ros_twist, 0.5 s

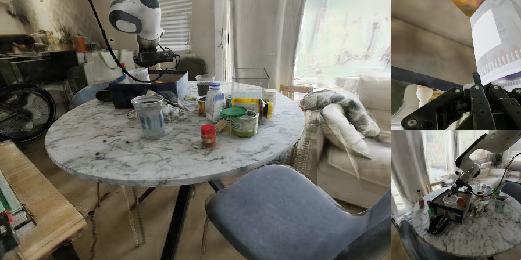R 716 136 151, 31 59 -74, -88 47 1, 6. Camera 84 -662 289, 70 57 -44, 61 -79 -5

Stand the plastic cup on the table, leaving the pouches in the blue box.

twist: {linear: {x: 0.061, y: 0.051, z: 0.038}, angular: {x: -0.60, y: -0.27, z: 0.24}}
gripper: {position: 0.000}
